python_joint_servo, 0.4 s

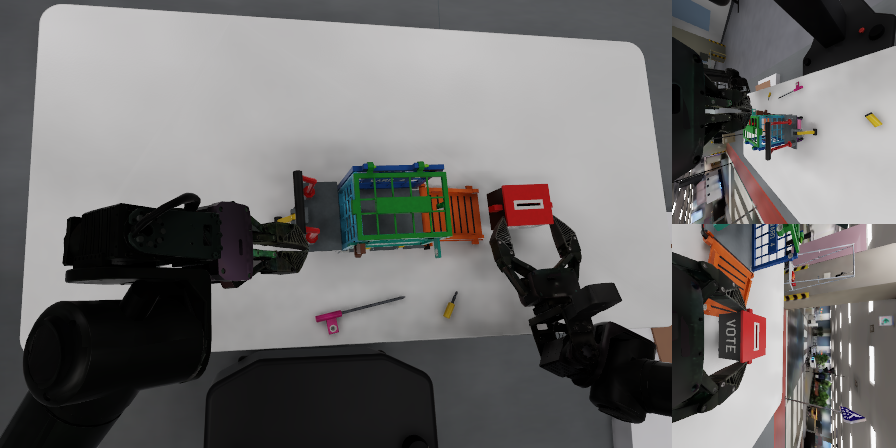R joints -57 -56 131 -95 -59 -56 -58, 446 -283 78, 96 5 -27, 5 -100 1, 87. L joints -13 41 -9 -133 174 -50 89, 363 127 238, 3 -71 -71, 100 4 0, 0. Camera 300 194 843, 15 -18 -97, -3 -98 18
right.servo_j([-0.997, -0.970, 2.292, -1.652, -1.025, -0.980, -1.020])
right.gripper.move(0.087)
left.servo_j([-0.223, 0.719, -0.153, -2.314, 3.043, -0.864, 1.553])
left.gripper.move(0.000)

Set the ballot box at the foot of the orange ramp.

right.servo_j([-0.938, -0.914, 2.274, -1.553, -1.030, -1.024, -1.021])
right.gripper.move(0.047)
